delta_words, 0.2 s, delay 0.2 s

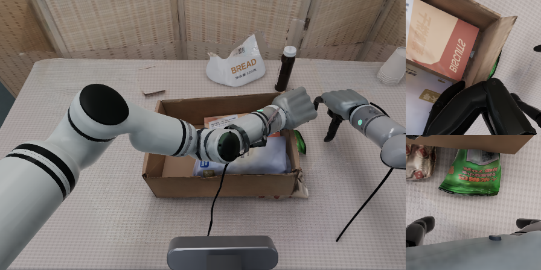R 310 627 486, -30 95 -2, -7 -1 100, 95, tips -7 82 137, -13 160 139, -19 80 84, -35 83 78, -48 85 62. L 201 582 455, 11 99 5, 92 -12 37, 14, tips 24 98 112, 48 111 132, 34 80 72, 52 83 65, 65 78 56. Camera 713, -2 81 59, 100 3 0

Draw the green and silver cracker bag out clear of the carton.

R left 6 down 11 away 4 tipnear 1 L left 16 up 28 tipnear 1 tipright 5 close 14i500500500m500500500
